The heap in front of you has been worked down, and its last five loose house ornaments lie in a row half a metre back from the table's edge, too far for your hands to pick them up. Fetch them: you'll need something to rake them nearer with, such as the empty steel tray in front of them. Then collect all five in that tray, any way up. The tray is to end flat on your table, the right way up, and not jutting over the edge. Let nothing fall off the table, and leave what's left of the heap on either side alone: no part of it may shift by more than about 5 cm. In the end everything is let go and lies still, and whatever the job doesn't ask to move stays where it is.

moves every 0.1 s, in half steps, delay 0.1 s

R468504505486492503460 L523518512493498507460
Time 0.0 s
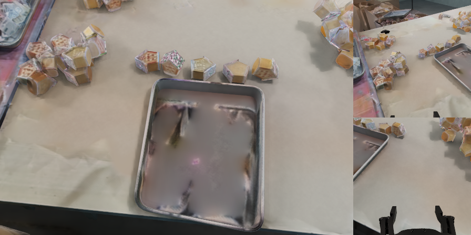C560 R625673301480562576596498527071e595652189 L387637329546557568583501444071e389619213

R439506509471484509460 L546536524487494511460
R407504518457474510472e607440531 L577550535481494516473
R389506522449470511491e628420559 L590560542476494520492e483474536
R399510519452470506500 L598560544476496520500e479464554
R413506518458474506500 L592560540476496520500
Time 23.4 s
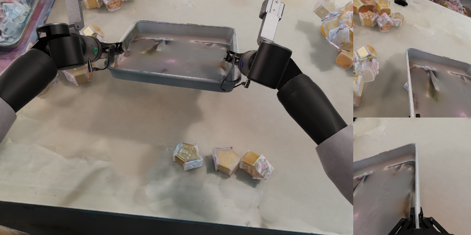C560 R542671391493578562592530473004e585623278 L465670401525577558595468502004e415604288

R490488451496500502496 L492494451494498501497
R486490433496498502496 L490492433494500501497
R486492431496498502496 L490494431
R486492431496500502496 L488494431496500500497e452510458
R486494431496500502496 L488494431494500501497e456510458
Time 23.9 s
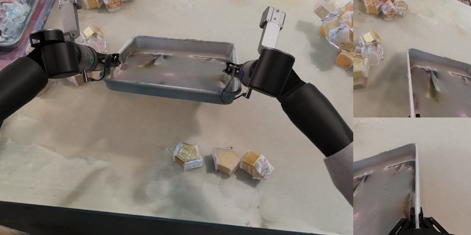C560 R540670378493582557591529471004e590626274 L463669388523581553595470504004e408603283

R486494431496498502496 L488496431
R486496431496498502496 L488496431496500500497
R484496431 L486496429494500501497
R484494431496498500496 L486494431
R482494429e533490485 L484494431496500500497
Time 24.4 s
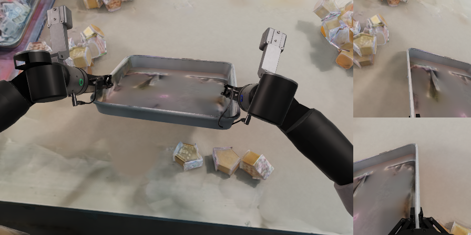C560 R537669360492584554591528470004e597629268 L460668370523584549595470506004e398603273

R482494431496500502496e543466492 L484494431
R484494431 L484494431498500500497e467498449
R484490433500498498496 L484496431496500500497e471498448
R484494431498498498496e536444501 L484498431
R486492433 L486496431496500500497
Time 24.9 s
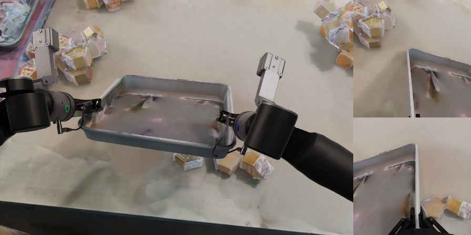C560 R533668342491586550590528468004e605623266 L456667352523586547595471507004e390601261

R484490435498496500496 L484494431
R484492433 L484494431498500500497
R484494431498498498496 L482496431496500500497
R484496429498498498496e511446509 L482496429
R484494433498498498496 L484496431496500500497
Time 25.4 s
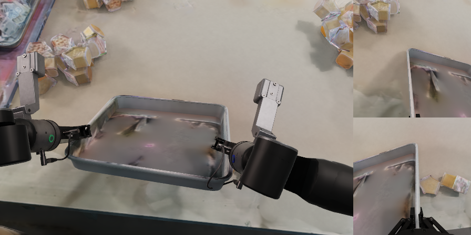C560 R529667325491587548590527467004e611611267 L452666335522587544596472508004e384596248

R487496439 L484498437
R490496459498498500496 L490500457
R493498464 L491500465
R493500464 L491500469498500500497
R493500466498498500496 L491500469
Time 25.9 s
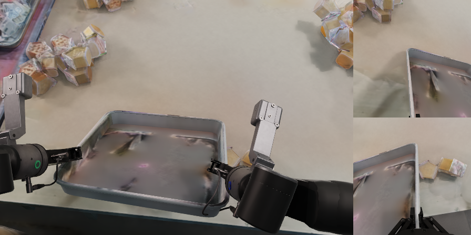C560 R527666313491588547590527467004e611603268 L450665323523588542596472508004e382592237

R494500474 L492500477
R497498492 L495498494
R498498504 L499498508
R501498508 L499496514
R499496508 L497494514
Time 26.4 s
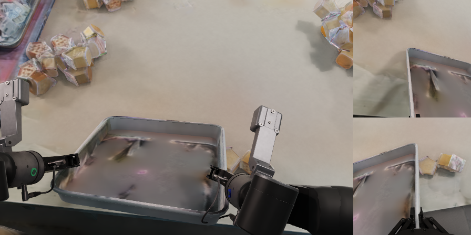C560 R526665311491588546591527467004e611601269 L449665320523588541596472508004e382590234

R499496508 L497494514
R499498508 L497494514
R499498508 L497494514
R498498504 L497496510
L497498506
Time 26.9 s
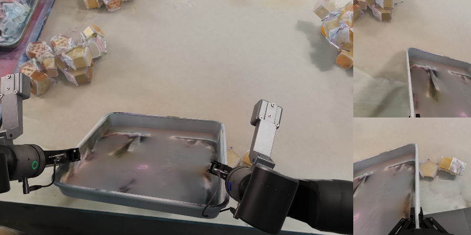C560 R527664313491588546591527467004e611601269 L449664322523588541596472508004e382591236

L496498504
L496498504
L496498502
L496498502
L496500502
L498500502
hold
R507506513502500500496 L506504518
R515512531504498500496 L513510531504498500497
R526518548508500497496 L524516544510498499497
R533522553510500497496 L530522548510500499497
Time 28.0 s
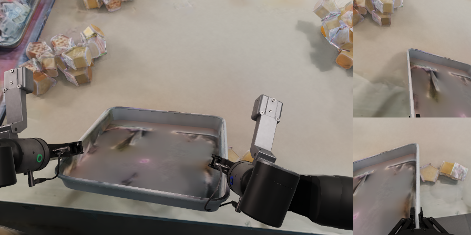C560 R528665318490587548591528469005e612601268 L451664327522587544596472508004e383593240

R535524557510500499496 L534526549508500497497
R537524559510500499496 L535526551508500497497
R535524559510500497496 L533528551508500497497
R535524559510502497496e507526487 L532528549508500499497
R535524559510502499496e507530485 L532528549508500499497
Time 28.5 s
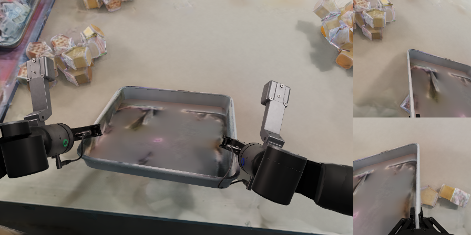C560 R535670333490582556592529473005e615603265 L458669342522582553595470506004e386600252

R537524559510502499496 L534526549508500497497
R537522561510500499496 L534526549508500497497
R538522563510500499496 L534528549508500499497
R537522561510502499496 L534528549508500499497
R535522561510502499496e498524496 L534528549508498497497
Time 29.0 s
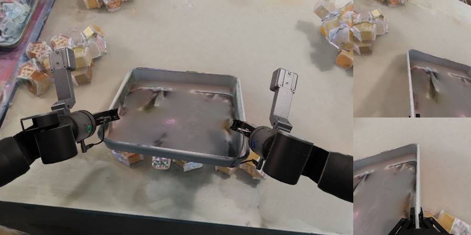C560 R543676348490577563592531477005e615607263 L465674356522576561595469504004e393606264

R535522561512500497496e496526496 L534528549510498497497
R535522561512500499496 L534528549510500499497
R535522561510500499496 L534528549508500499497
R535520561510502499496 L535528551508500497497
R535520561512502499496 L533528551508500497497e541536529
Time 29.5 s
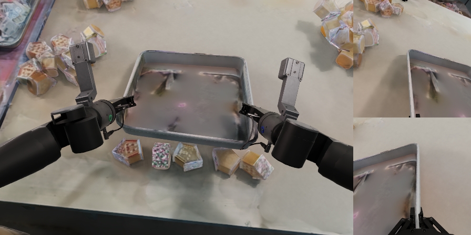C560 R550681363489571570593532481005e614611264 L473679370522570568595468503004e401613273

R535520561512500499496 L532528549508500499497e542536526
R533524561510500497496 L532532547508498499497
R533526561510500497496e477530510 L532534549508498497497
R531534557510500499496e473534508 L530540546508500497497
R529542552508502501496 L528546544506500499497
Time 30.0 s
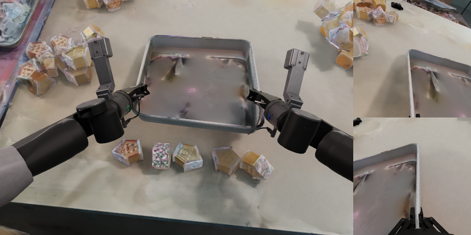C560 R558687379489564576593533486005e609616267 L480685385521563575594467501004e412621280

R522548548506500499496 L521556538504502500497
R520550544506496499496 L519558534504506498497
R512536523 L511542515
R507538513500498500496 L507542507500504500497
R507538515502496500496 L509544511500506500497
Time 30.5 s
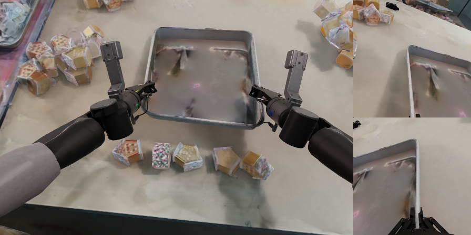C560 R561697389487560579593534490004e601621270 L483696394524559577594466498004e422626284

R509542513502496500496 L511546509500506500497
R509530507 L510532501
R507524505500498498496 L508528499498504500497
R507522507 L508526501
R507522505e482518500 L508524499498504500497
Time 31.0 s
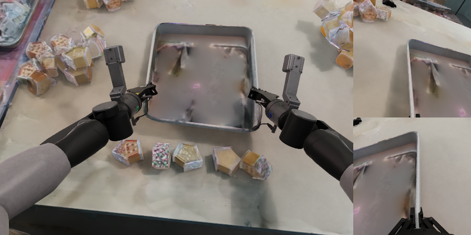C560 R562704392484559579594535493004e595625272 L484703397526559577594466494004e427629285

R506520503500498500496e484518497 L508522497
R506516503 L508518497500504498497
R506514503 L508516497
R504514504 L506516497
R506514503500500498496 L508516497498504500497
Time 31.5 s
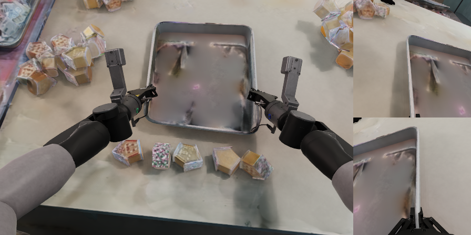C560 R562708393482559579594535495004e591628272 L484706398527558577594466493004e430630285

R506512501 L508514497
R506508499 L508510497
R506504499 L508506495
R506502499 L508506495
R506502499 L508504495
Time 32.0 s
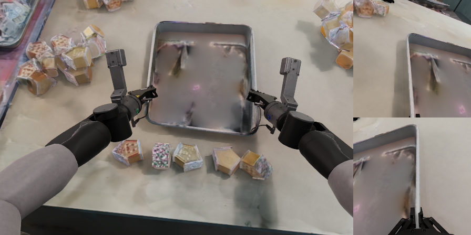C560 R562709393483559579594534495004e590628273 L484708398528559576594466492004e431630286

R506502499 L508504495
R504502500 L506504495
L506502495
L504502498
L504502498
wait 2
R500498502502498500540 L502500500500500500540
R500498502500498500540 L502500500500500500540
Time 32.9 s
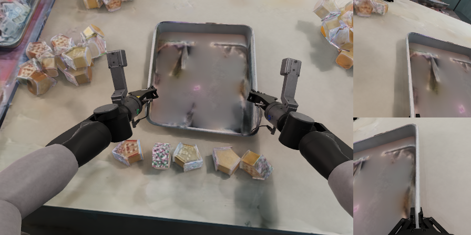C560 R563709393483559579594534495008e590628273 L485708398528559576594466492008e431630286

R504476496498494498540 L492474501498504502540
R505452493498488496538 L484450501498506504538
R522422478495476490525 L475416486497512510525
R528408457493468485512 L479404464493518517512
R517434418494462480500 L495432422492522519500
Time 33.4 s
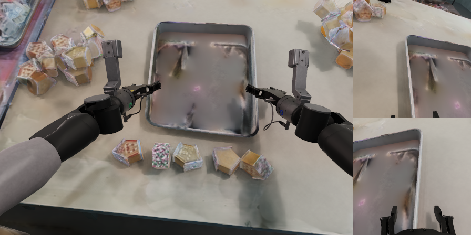C560 R567699389477563574596528505068e601621270 L480698395529564572595472487069e422624285

R498472382494458478500e590464432 L516472384492524519500
R486502359488456479500e578478425 L528498359490526519500
R486502359488458483500 L528498359490524519500
R488502361490458481500 L526498361490524519500
R490502360490458479500 L528498363489524517500
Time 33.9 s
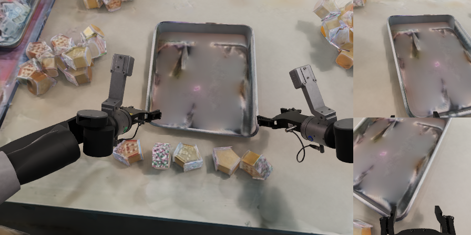C560 R567693359466573559591511539069e621611254 L483693365529575560595487470070e406616277

R488500361488458481500 L526498365489522517500
R488498363488458481500e534482435 L526498365490522519500
R490498390492468483500e525492444 L522496390491520515500
R490500413493476489500 L520496412493516511500
R489502449495486494500 L508498455497508506500
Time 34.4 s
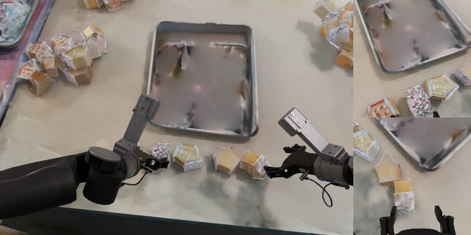C560 R566694328464584541574499567069e630604240 L488693334525584548589499455070e401613273

R496502482 L509498483
R498502496
R498502496
R496502496
R496502496
R498502496
R498502496
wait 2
L512510521500498500500
L524520544500496500500
L526530550
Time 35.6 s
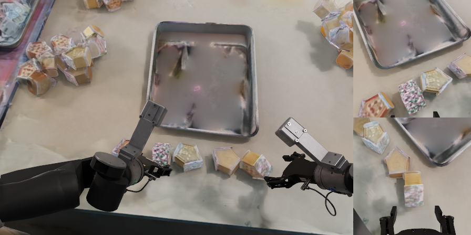C560 R565694324463585539572499570069e631603238 L490695332525585546588500453070e402614274

L524534544502496498500
L513540529
L507546515
L501532506
L500512500
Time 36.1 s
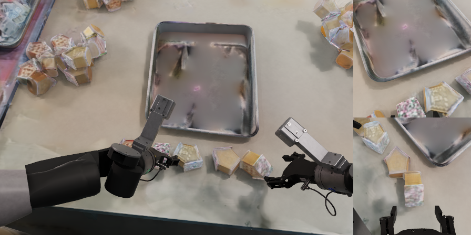C560 R565694324463585539572499570069e631603238 L494703340524584548589500455070e409618279

hold
hold
L500502500500500500460
L500502500500500500460
L500502500500500500460
